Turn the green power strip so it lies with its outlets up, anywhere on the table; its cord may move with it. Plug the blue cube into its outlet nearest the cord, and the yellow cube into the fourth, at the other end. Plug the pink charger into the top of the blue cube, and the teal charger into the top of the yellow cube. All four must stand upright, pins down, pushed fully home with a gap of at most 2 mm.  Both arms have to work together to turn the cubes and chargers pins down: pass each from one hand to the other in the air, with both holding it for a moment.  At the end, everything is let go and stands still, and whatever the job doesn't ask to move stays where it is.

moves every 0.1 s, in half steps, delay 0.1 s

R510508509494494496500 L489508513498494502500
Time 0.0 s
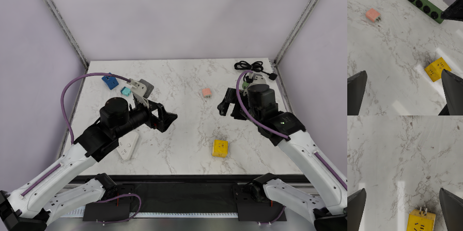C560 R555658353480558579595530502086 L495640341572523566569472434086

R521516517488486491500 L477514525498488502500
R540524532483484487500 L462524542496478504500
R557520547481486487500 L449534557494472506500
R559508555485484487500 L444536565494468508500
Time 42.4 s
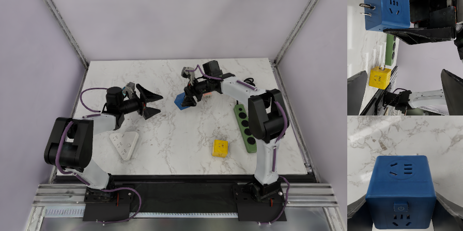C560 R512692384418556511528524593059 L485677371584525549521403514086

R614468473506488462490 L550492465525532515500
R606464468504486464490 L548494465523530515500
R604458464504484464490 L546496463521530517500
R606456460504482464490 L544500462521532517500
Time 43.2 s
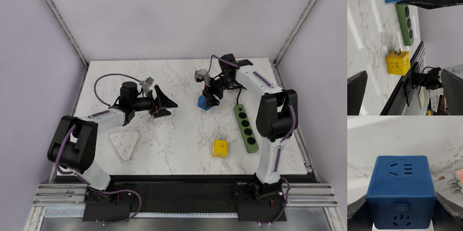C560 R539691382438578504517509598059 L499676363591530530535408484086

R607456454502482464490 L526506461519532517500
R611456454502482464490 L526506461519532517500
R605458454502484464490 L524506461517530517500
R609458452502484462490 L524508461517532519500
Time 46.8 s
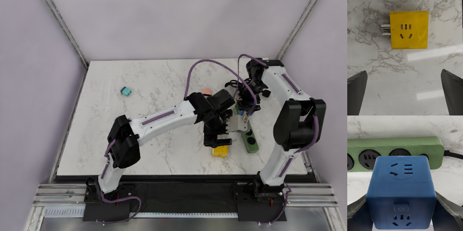C560 R583689370482598499491499600059 L544680331551586492484500401086

R498504504 L496522492498500508500
R500504502 L494516494498500506500
R500502502 L494512496498500506500
R498502502 L494510496
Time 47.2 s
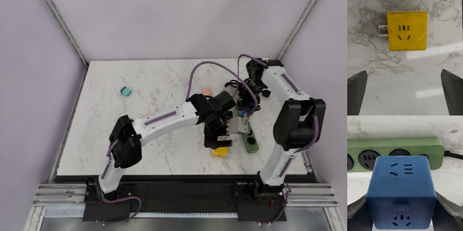C560 R583689370482598499491499600059 L544682330549587491483500401086

L494510496
L494510496
L494506496
L494504496
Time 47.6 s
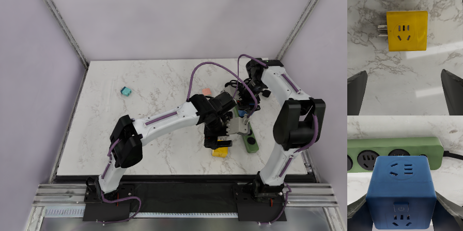C560 R583690370482598499491499600059 L544683330548587491483499401086

L494502498
L496500498
hold
hold
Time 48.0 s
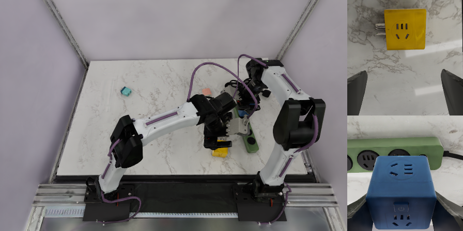C560 R583690370482598499491499600059 L543683330547588491483498401086

hold
hold
R500500500500498498490 L510514503502498496500
R500502498 L520528503502498494500
R502506498500498496490 L526550501502498494500
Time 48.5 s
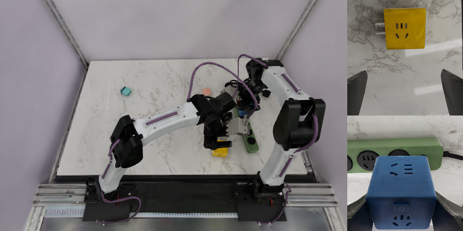C560 R583690370482598499491499600059 L544683330548587491483499401086

R502508498500496494490 L528568498
R504506500500496494490 L528572496
R506502502502498494490 L522554499
R508502502502498492490 L520540501
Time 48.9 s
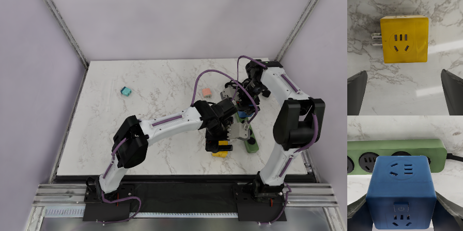C560 R583691370482598498491500600059 L546691329547588490482499402086

R506504500500496492490 L518532501500496496500
R506502500500496492490 L516532499
R506500500500496492490 L514536497
R506502500500496492490 L510536495
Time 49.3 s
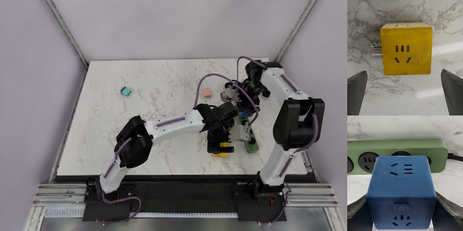C560 R583692370483599498490500600059 L548695329548587491482499402086

R504502500500496492490 L508528496
R504502500500496492490 L506526498500496500500
R502502500502496492490 L506526498
R502502500502496492490 L506530496498496502500
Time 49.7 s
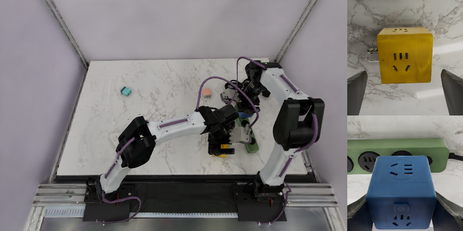C560 R583692370484599498490500600059 L549698328548587491483499402086

R502502500500496494490 L506526496
R504496502 L504520498
R504494504 L504512500
R504494504 L504504500
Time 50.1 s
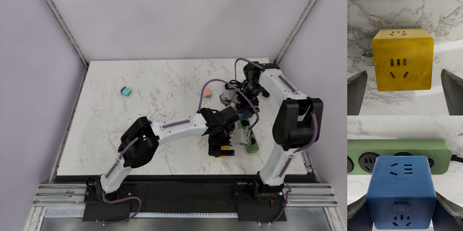C560 R583693369486599497489501599059 L550701328546588490483498401086

R504494502 L504504500
R502494502 L504504500
R502494502 L504504500
R502494502 L500504500
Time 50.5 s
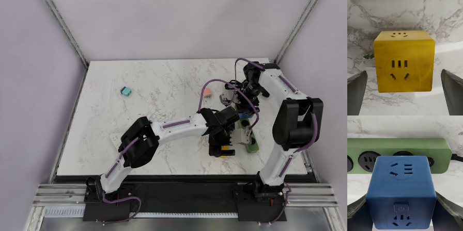C560 R583693369487599497488501599059 L550701328547588491484498401086

R500494502
R500494502
R500494502
R500494502
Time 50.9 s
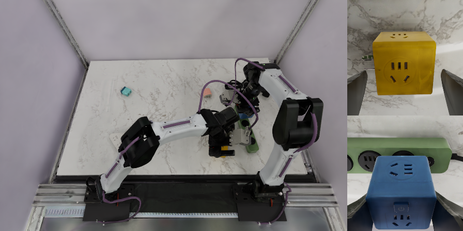C560 R584693369487599497488501599059 L550702328547588491484498401086

R500496502 L500496500
L500496500
L500496500
L500496500
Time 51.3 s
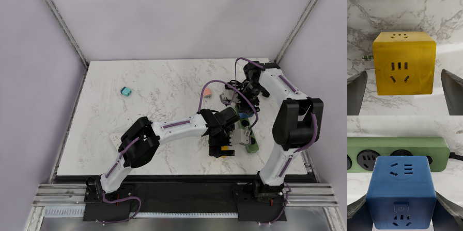C560 R584693370487599498488501599059 L550702328547588491484498401086

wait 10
L500496500500500500460
L500496500500500500460
L500496500500500500460
L500496500500500500460
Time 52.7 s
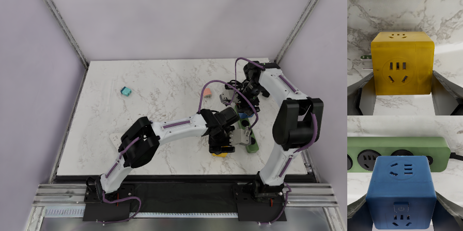C560 R584693369487599498488501599059 L550702328547588491484498401058

L500496500500500500460
L500496500500500500460
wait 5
R498500500
hold
hold
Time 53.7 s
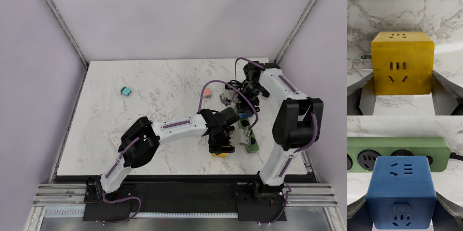C560 R584693369487599498488501599059 L550702328547588491484498401058

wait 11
R500502500
R500504500
R500508500498502500490
R500512500
R500514498496502500490
R500518498
R498522496494502500490
R498524496492502500490
R498532494496502500490
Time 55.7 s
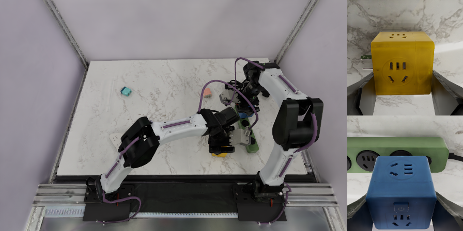C560 R583693370487599498488500599059 L550702328546588491484498401058

R498538494498502500490
R499542490
R499548484494502500490
R499556482490500499490
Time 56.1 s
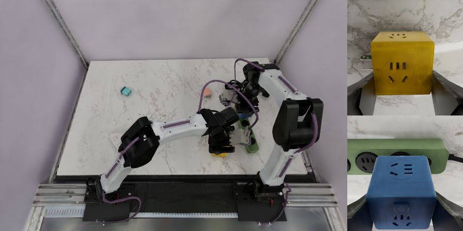C560 R583693370487599500488499599059 L550702328546588491484498401058

R499562480486500499490
R499568476484500499490
R500574474480502501490
R498582470478502501490
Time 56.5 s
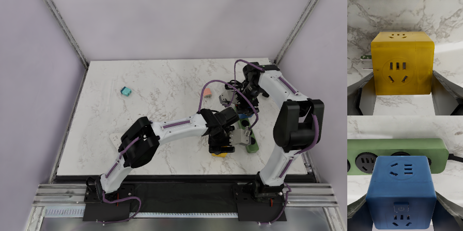C560 R583693370488599501488498599059 L550702328546588491484498401058

R498588464474502500490
R498594460472502500490
R500500500500500500490
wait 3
R500500502
R500496500
R500490500
R500484500
R500486502498500500490
R500490500
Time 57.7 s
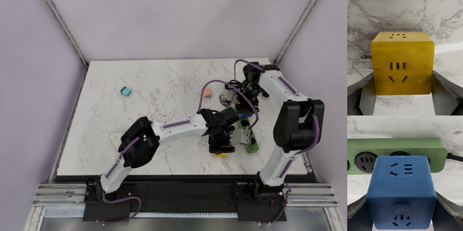C560 R583692370488599502488497599059 L550701328547588491484498401058

R500498496494500500490
R500506492492502500490
R500508492492502500490
R500510494492502500490
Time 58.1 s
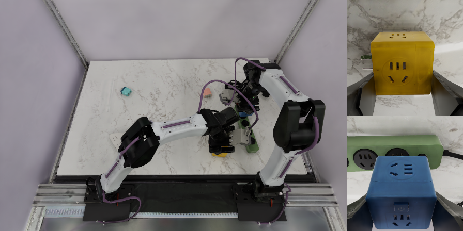C560 R583691371488599502488497599059 L550701328547588491484498401058

R500510494492502500490
R500508494492502500490
R500508494494502500490
R500508494494502500490
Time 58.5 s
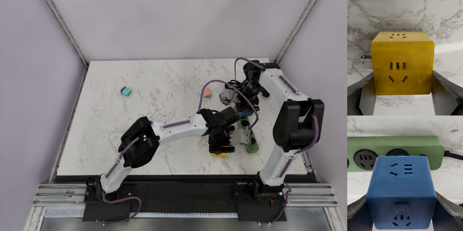C560 R583691371488599501488498599059 L550701328547588491484498401058

R500506494
R500504496
hold
hold
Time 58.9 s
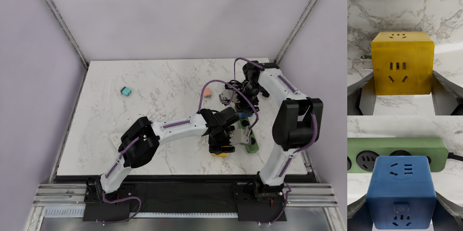C560 R583692370488599498489500599059 L550701328547588491484498401058

hold
hold
hold
R500500500
R500500498
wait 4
R500504498
R500506498498500500490
R500510498
R500514496496500500490
R500516496
R500520496494500500490
R500524496492500500490
R500526496492500500490
R500530494496498500490
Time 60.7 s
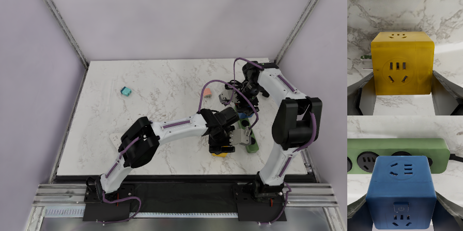C560 R583694370488599497489502599059 L550701328547588491484498401058

R500528494502498502490
R498532492
R499530490500498502490
R499526488
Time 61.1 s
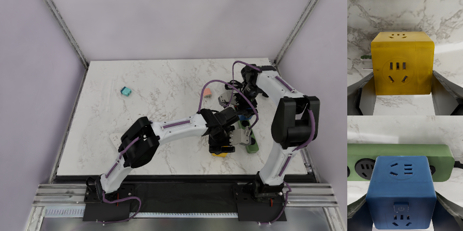C560 R583697369488599497489502599059 L550701328547588491484498401058

R499534486494498502490
R499540482492498502490
R497544478488498501490
R498550474486498503490
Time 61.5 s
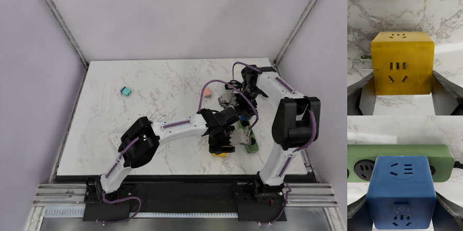C560 R583698369488599498489501599059 L550701328547588491484498401058

R498550472482498503490
R496556468480498503490
R496562462478498503490
R496568458474498502490
R497574454472498504490
R497574454472498504490
R495578450470498504490
R495582446468500504490
R500500500500500500490
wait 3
L496490498
L492480496500500502490
L498452502500498498490
L502424506500494494490
L500432504500494494490
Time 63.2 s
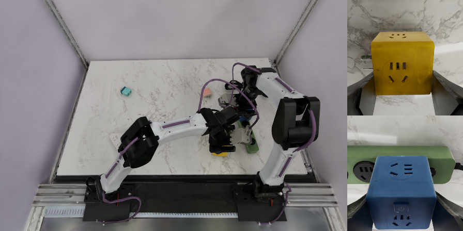C560 R583698369488599498489501599059 L551699328548587491485499401058

R500500494498500500527 L499440516503486486490
R501498490496500500527 L495452526503476478490
R505472486494500500526 L492468538504468472490
R507446482492500500500 L491476550504460464490
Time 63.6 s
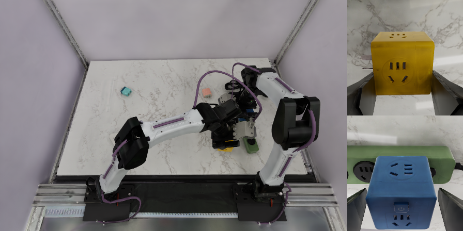C560 R583698368488599497489502599085 L552686329558582497491503400058

R507422490496510504500 L492480564506456460490
R504408500500520506500 L496478570506452458490
R496426498501534512500 L500476570509452456490
R490446493501546516500 L502472568509452454490
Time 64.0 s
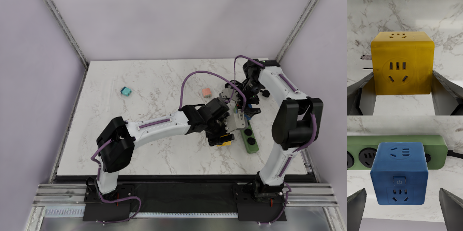C560 R583689370487599498491501600085 L549684334568573508508504400058

R489466487499556520500 L500470568511452453490
R489470489501560522500 L498466572511452453490
R486466495505562524500 L498464574513452451490
R484460499509564525500 L498460576513452451490
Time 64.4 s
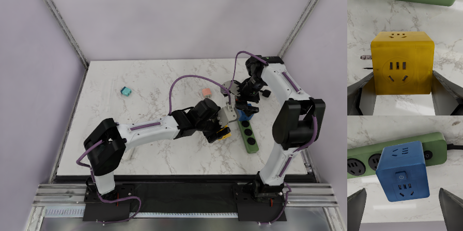C560 R581686369481598498513504599085 L548681340576559525528504404058

R482458503511564525500 L494460574513450451490
R482460501511564525500 L492460574513450451490
R480466499507564524500 L488458573513450449490
R480470499504564526500 L484456575513450449490
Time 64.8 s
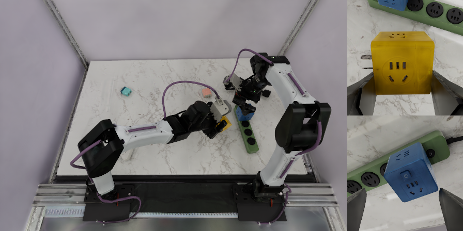C560 R578682368472596507543506590085 L547678348579542544549500413058

R478470503502562530500 L480454575513448449490
R476468505502560532500 L478452573513448447490
R474464506502560534500 L476454571513448447490
R471464508502558534500 L474460571511448449490
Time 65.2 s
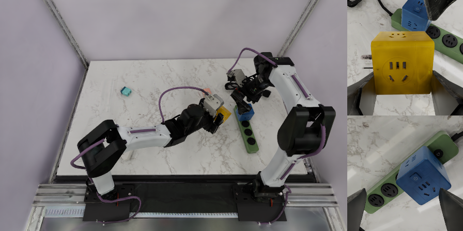C560 R576680367466593513562512577085 L546673354576526559563493422058

R471462508502558536500 L474470569511448451490
R473462510502558536500 L472484567509448452490
R473462512502558536500 L470502564507450456490
R473460512502558536500 L469512558504450458490
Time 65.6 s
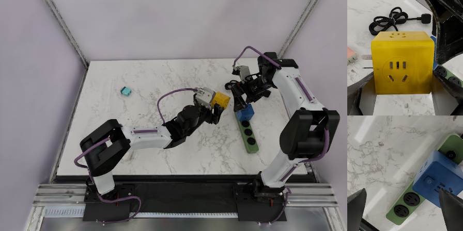C560 R572678367458589519578524558085 L544664363565505575575481436058

R473458512500556538500 L469510556504452458490
R473458512500554538500 L469504552504452458490
R475454515498552542500 L477504545504462466490
R473454514495550544500 L488502533504472472490
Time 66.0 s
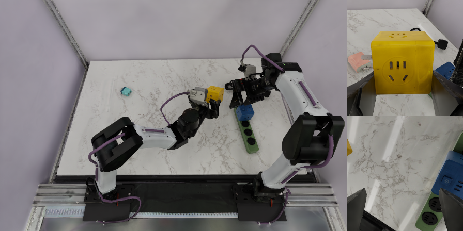C560 R569675367452584527585538536085 L540665370548495588583470453058

R475452517493548544500 L495500522505482480490
R475452517493548546500 L497504512503488486490
R475450517495546546500 L500512508502492492490
R475450517495546546500 L500518508500494494490
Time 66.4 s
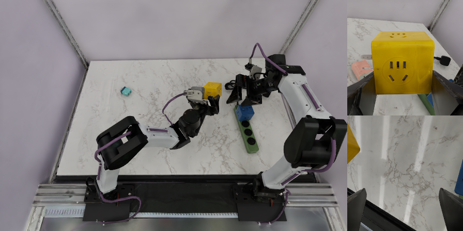C560 R565672367444576533582556509085 L539663373540490591584464459058

R477446517495546546500 L502520506500496496490
R477444517495544546500 L502522506
R479444515493542546500 L500514504
R481444513491538548500
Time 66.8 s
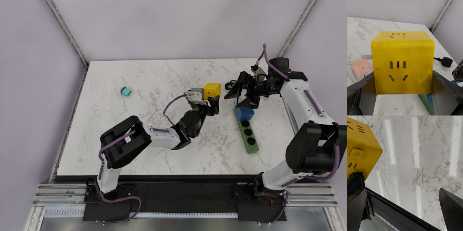C560 R561669368439569538572569490085 L539665374538490592584463461058

R485444511489536549500 L500496500
R487444511487534549500 L500496500
R489444509487534549500
R489442509489532549500
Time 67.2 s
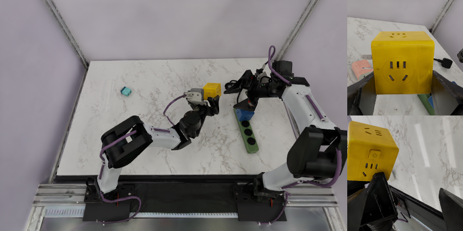C560 R559665368433561542553579470085 L539665374538489592584462461058

R491442512489532549500
R493440514491532550500
R487450519496526540500
R483462521502518530500
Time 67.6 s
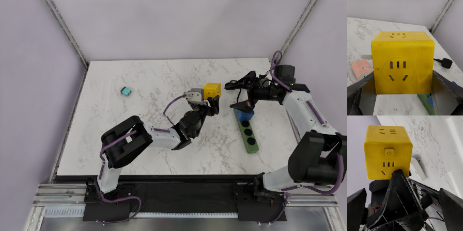C560 R557661368429552547530583453085 L539665374538489592584462461058

R481468523507512522500
R485474519511508515500
R483478513512502509500
R485482509514500505500
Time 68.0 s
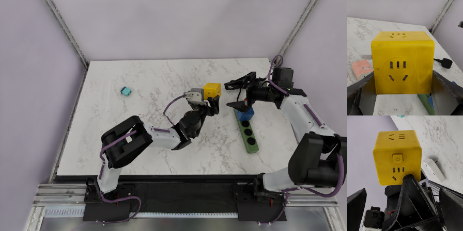C560 R555660370428548551518583448085 L539665374538489592584462461058

R486486507514498503500
R486492507512498501500
R488494505510498501500
R494492508510498501500
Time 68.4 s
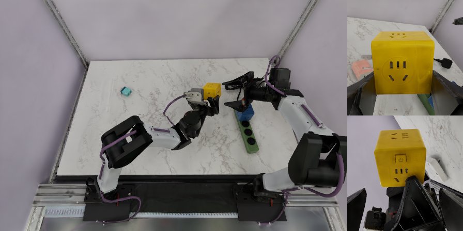C560 R552660371427546550518584449085 L539665374538489592584462461058

R498494508510500499500
R502494508510500499500
R502494508510500499500
R502494508510500499500
R502494508510502501500
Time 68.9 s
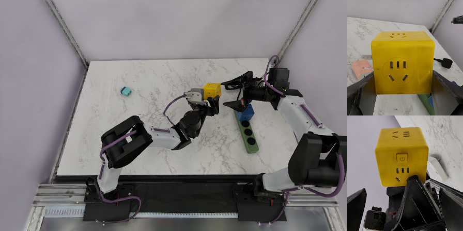C560 R552660371426546550518584449085 L539665374538489592584462461058

R502494506508500500500
R502496504506500500500
R500494502
R500496502
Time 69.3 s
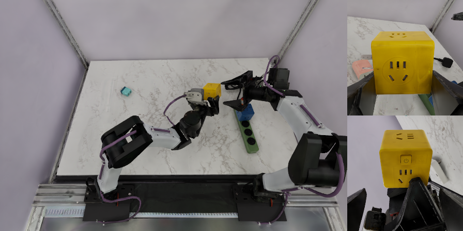C560 R552660372427544551518586452085 L539665374538489592584462461058

hold
hold
hold
hold
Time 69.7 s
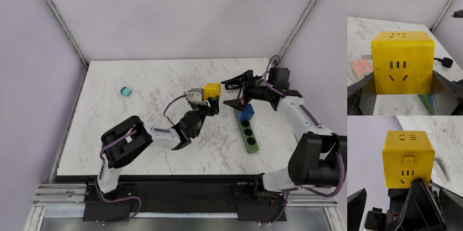C560 R552659372427544552518586453085 L539665374538489592584462461058

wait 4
R498502500500502502500
R494508500500502504500
R492512500500502506500
R492508500
R494500502
R494494506
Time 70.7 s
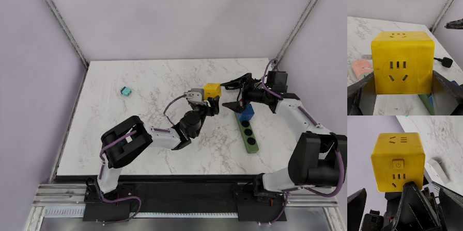C560 R552662371426544552515585450085 L539665374538489592584462461058

R492492508
R483498515
R477504521
R470512526
